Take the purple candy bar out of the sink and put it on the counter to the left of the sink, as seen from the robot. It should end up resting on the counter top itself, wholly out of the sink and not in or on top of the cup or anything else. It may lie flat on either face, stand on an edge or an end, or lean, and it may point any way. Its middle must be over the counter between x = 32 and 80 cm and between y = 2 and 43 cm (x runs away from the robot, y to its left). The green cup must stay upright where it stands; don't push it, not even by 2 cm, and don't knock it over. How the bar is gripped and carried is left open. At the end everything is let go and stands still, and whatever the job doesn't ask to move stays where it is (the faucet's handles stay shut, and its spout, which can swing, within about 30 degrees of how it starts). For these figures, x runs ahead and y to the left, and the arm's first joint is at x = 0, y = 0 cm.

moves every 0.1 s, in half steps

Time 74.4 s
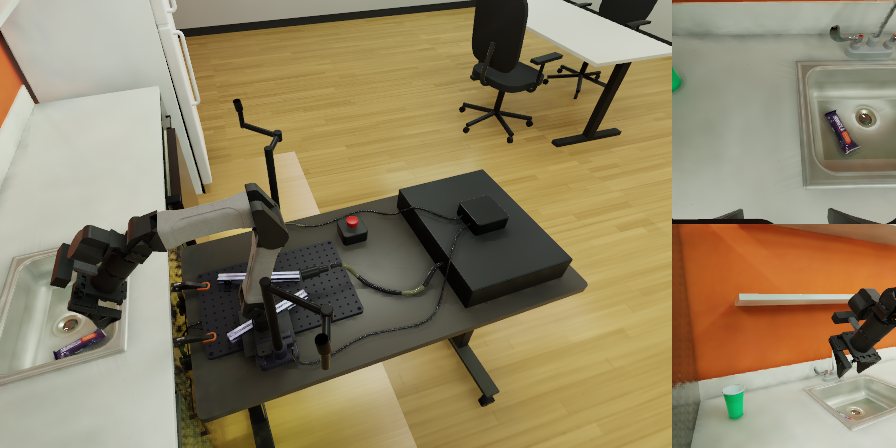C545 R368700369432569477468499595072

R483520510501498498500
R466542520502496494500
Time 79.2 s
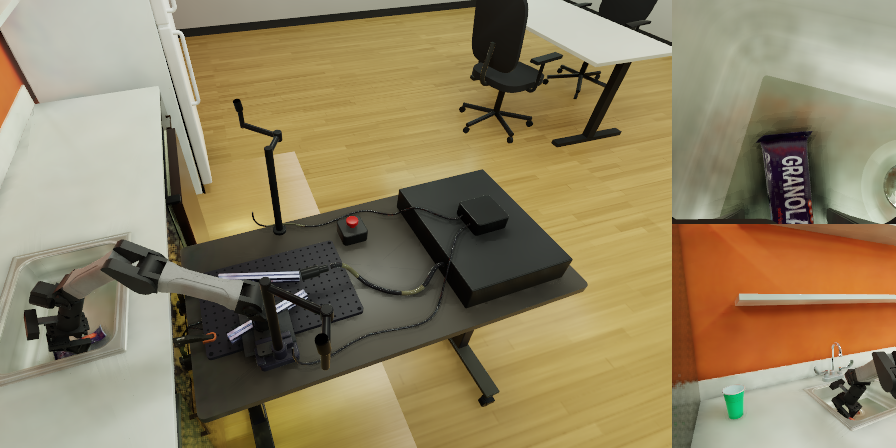C545 R308783395462587469442503581068

R495508506504506501490
R498510506503506500490
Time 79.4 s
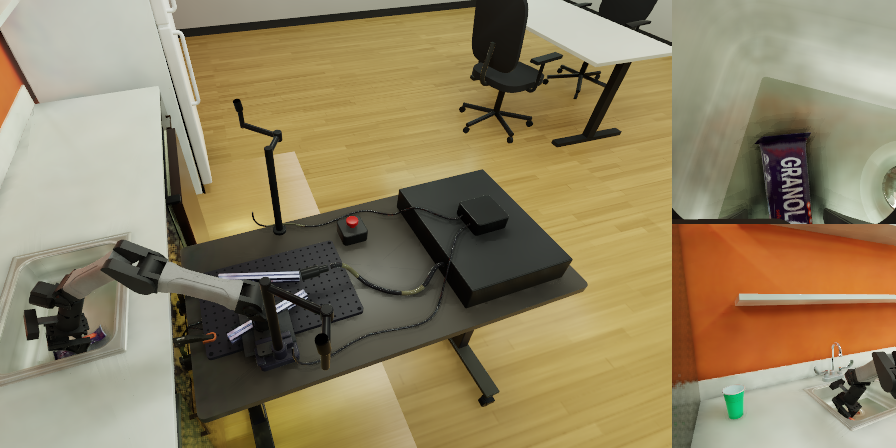C545 R307784395462587469442503581059

R498510506503506500495
R499508504503506500490
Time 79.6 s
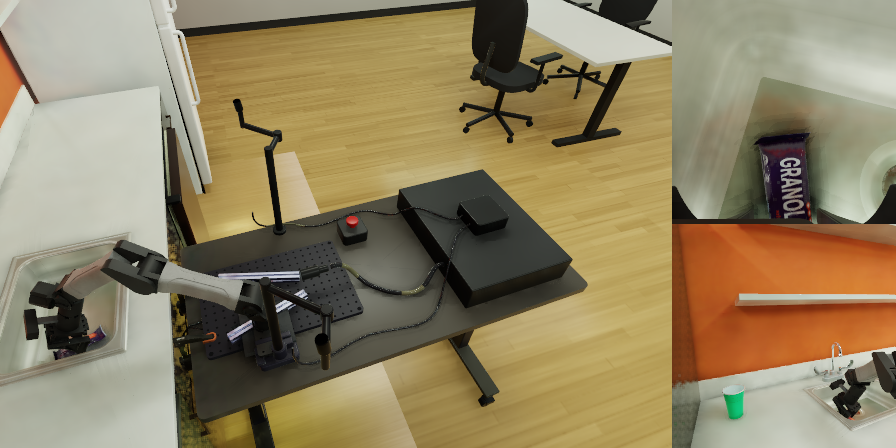C545 R307784395462587469442503582053

R498508506503504500490
R500508507503504500490
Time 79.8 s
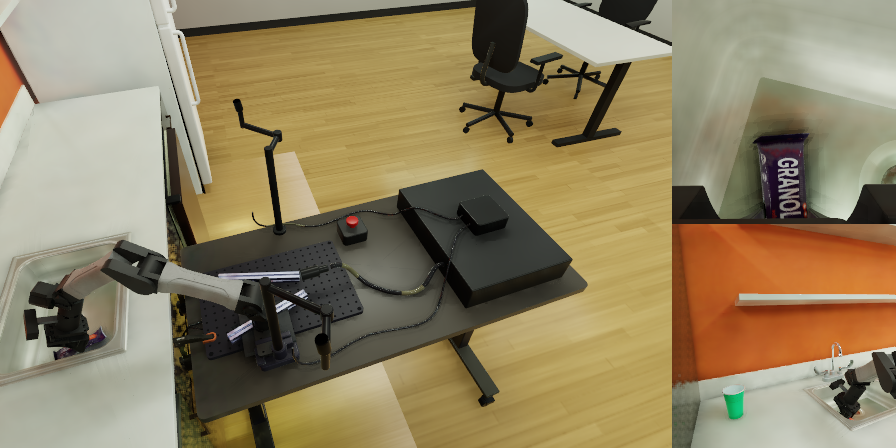C545 R307784395462587470443503582040

R501508506503504500490
R500508507503502500490
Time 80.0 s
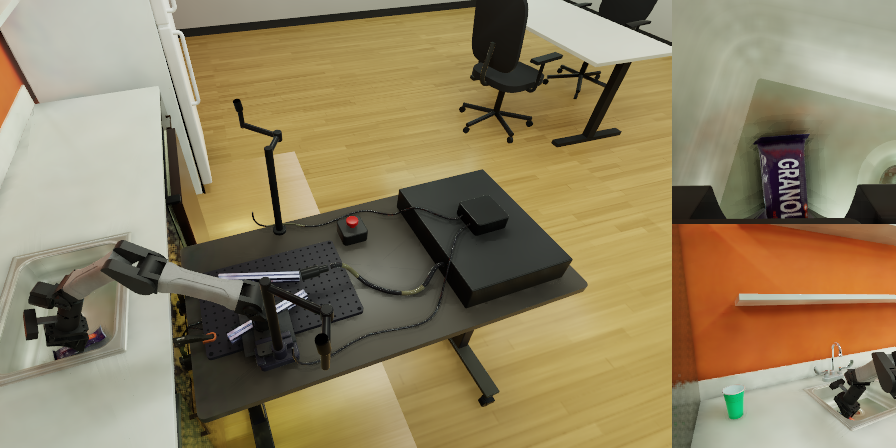C545 R307784395461587470443502582033

R504508505501502498490
R505508504501502498495
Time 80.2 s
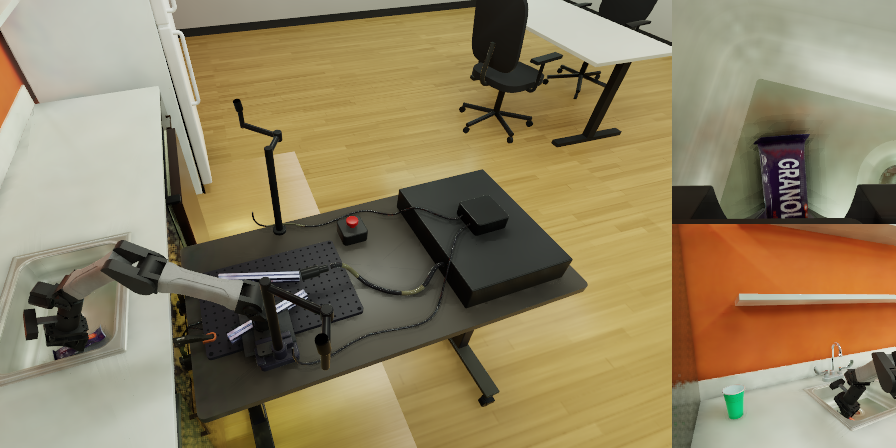C545 R307784395461587471443502582033

R505508504501502498495
R506508502501500498495
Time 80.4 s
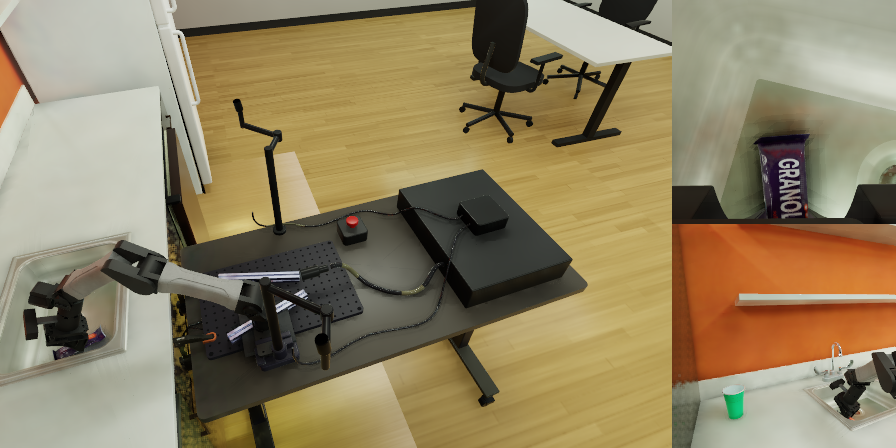C545 R307784395461587471443502582032

R506508502501500498505
R506508502
R506508502
R506508502
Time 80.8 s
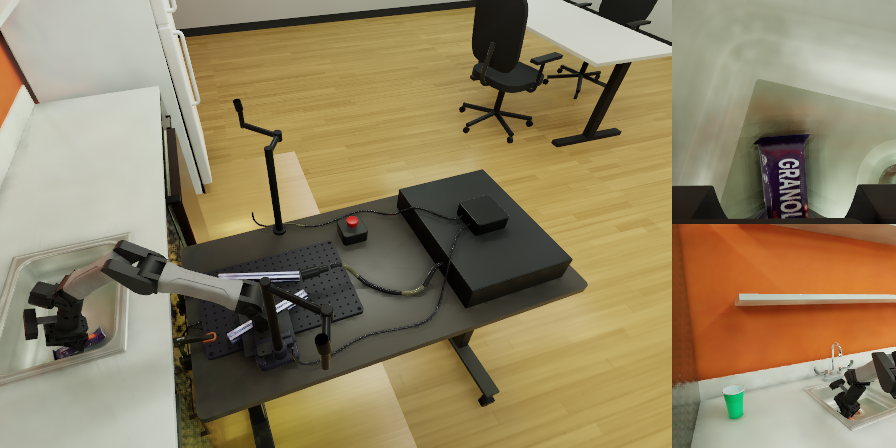C545 R307784395461587471444502583032

R506482502
R506456502
R506414499
R504372498500496500500
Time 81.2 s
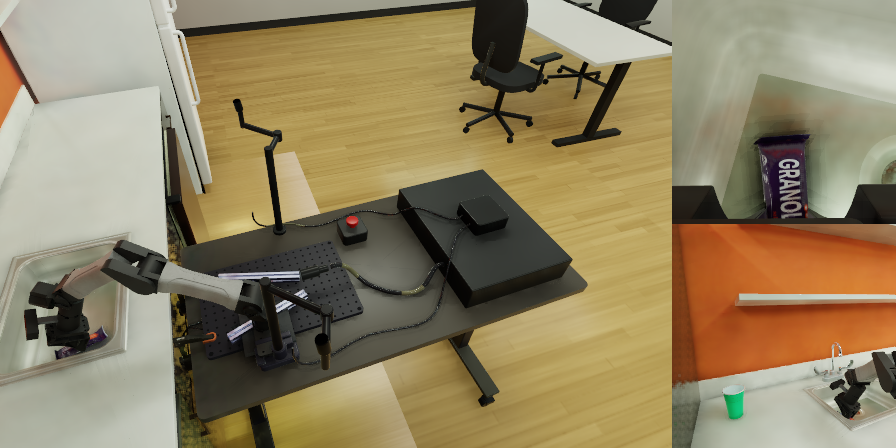C545 R310783395466589471444505583033

R498324482499490504500
R476280465499484519500
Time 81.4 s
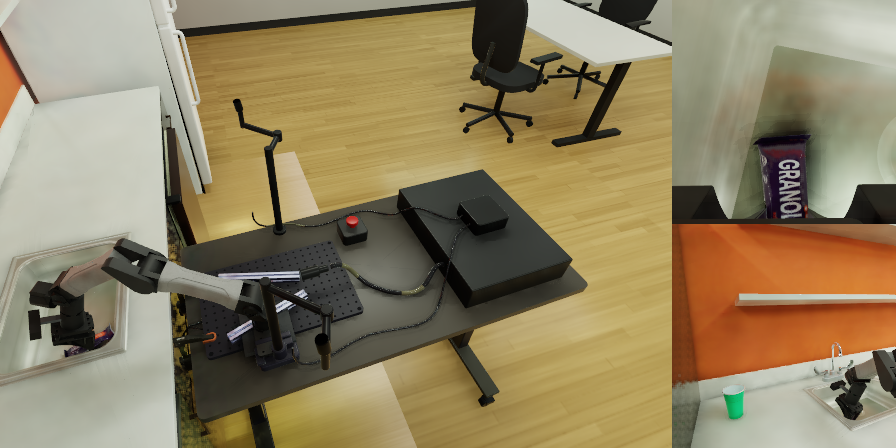C545 R316780395475592471444511582033

R466258427498478530500
R469256392498474538500
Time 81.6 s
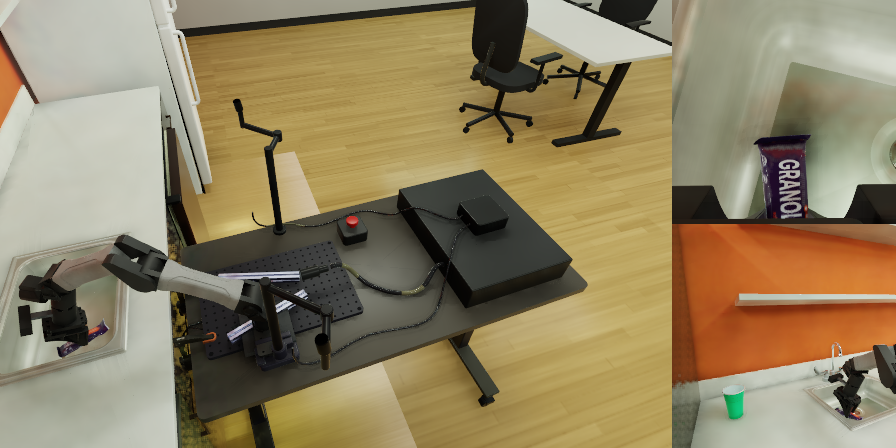C545 R315768391474592470440509580033

R491296358497474532500
R519344344495474524500
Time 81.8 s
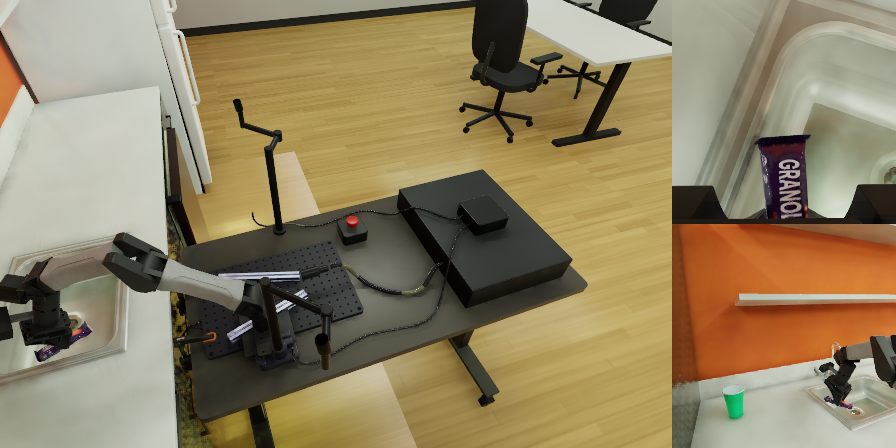C545 R314756379470590468433504574033

R544398342495478514500
R552432348494482508500
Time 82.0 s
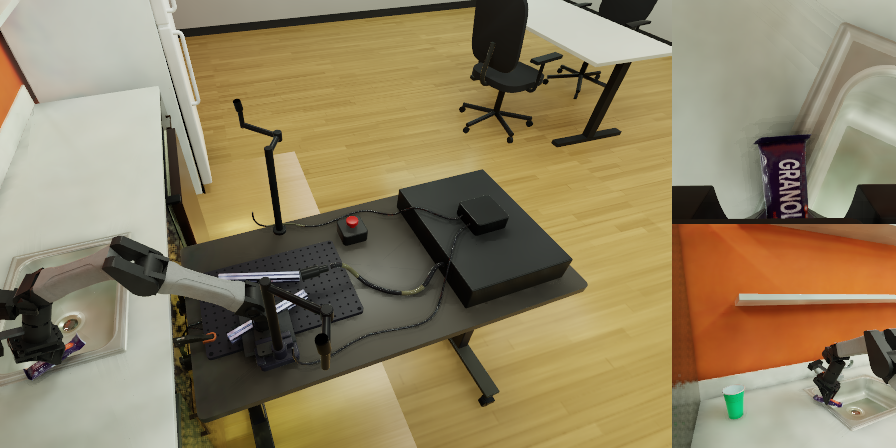C545 R318754366472590466428503569033

R555444352495484506500
R551438354496484509500
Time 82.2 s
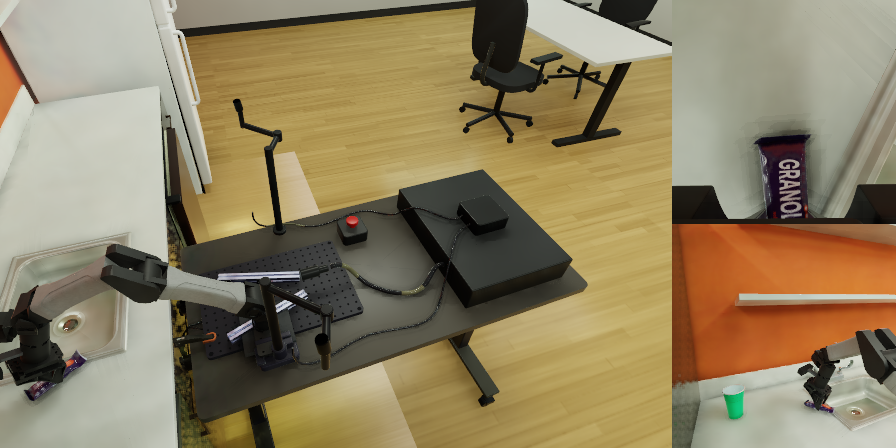C545 R323756355475591466424503565033

R542438366490486510500
R538446379490488510500
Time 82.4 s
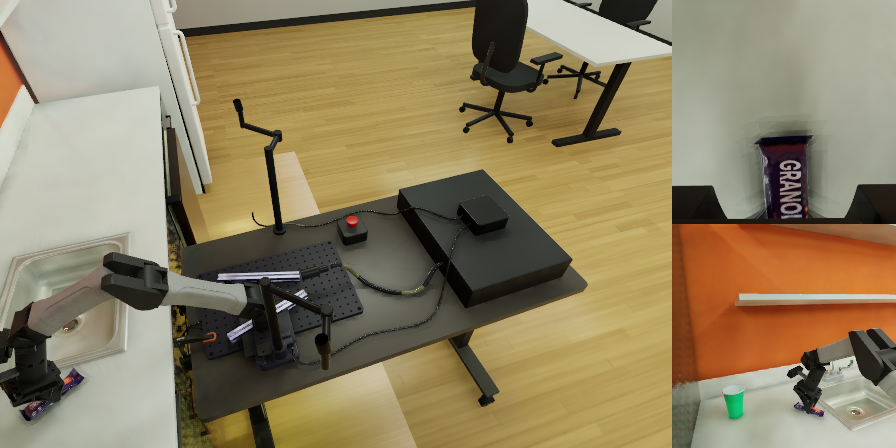C545 R327756344475590464421502561033

R526460420491492509500
R517472448493496507500
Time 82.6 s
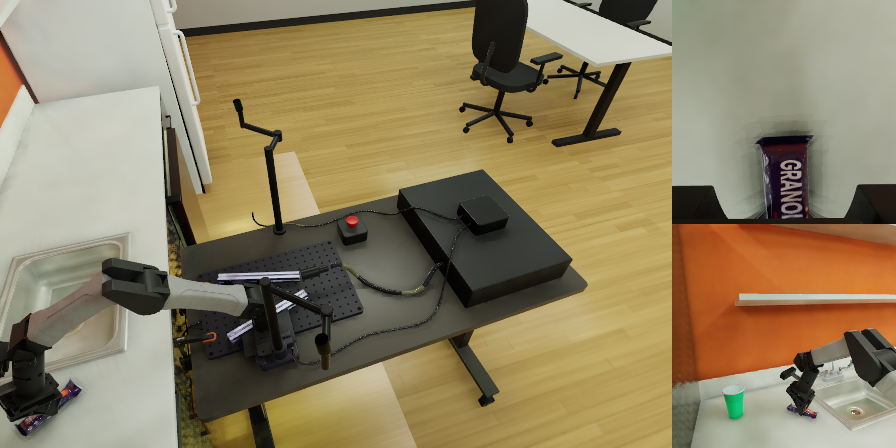C545 R328756338474589463419501559032

R513480472494498505500
R514486478493498503500
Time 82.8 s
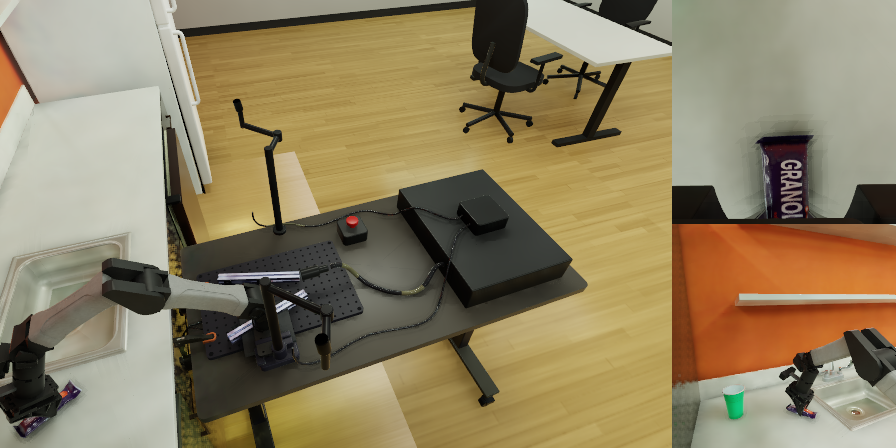C545 R328756337473589463420500559032

R515490479494496501500
R515492479496496499500
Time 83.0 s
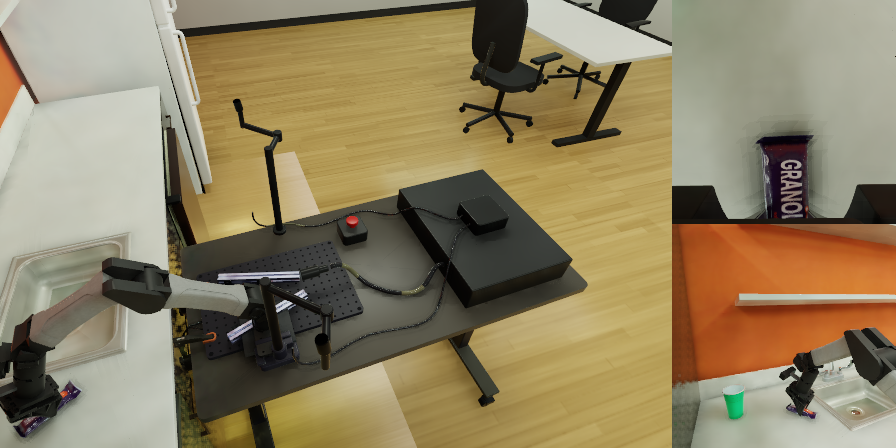C545 R328756337472588463420500560032

R515492479496496499500
R515492479496496499500
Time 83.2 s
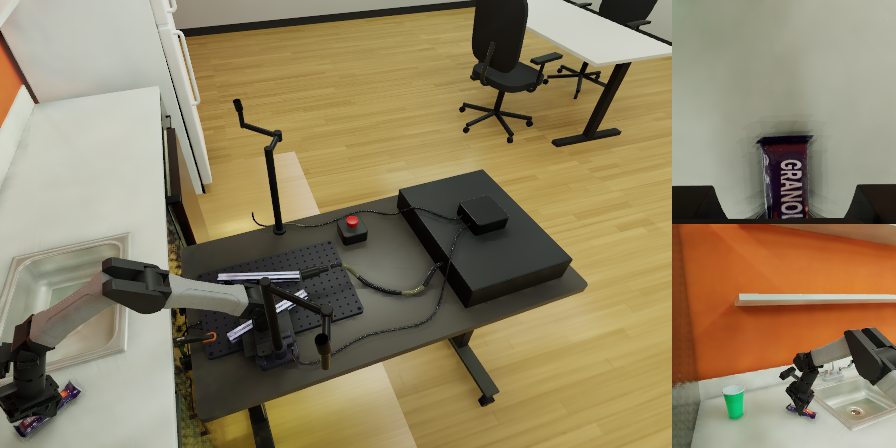C545 R328756337472588463420500560032

R514492481494496498500
R515492479494496498500
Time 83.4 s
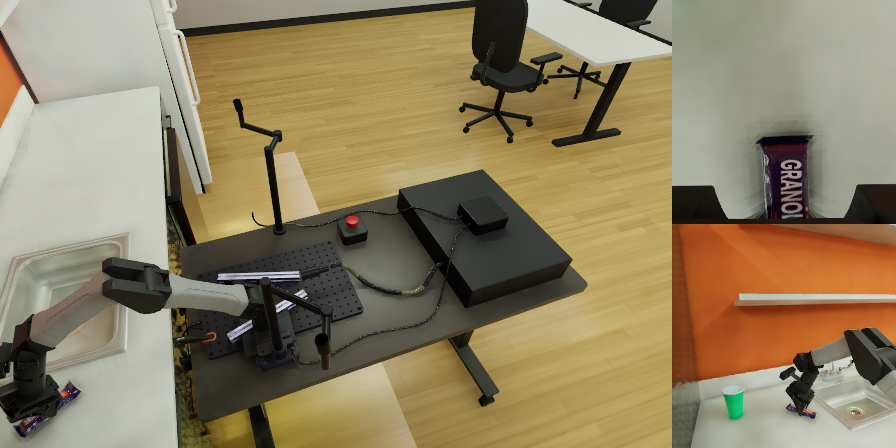C545 R328756337472588462420500560032

R515492479496496499500
R515492479495496496500
R515492479495496496500
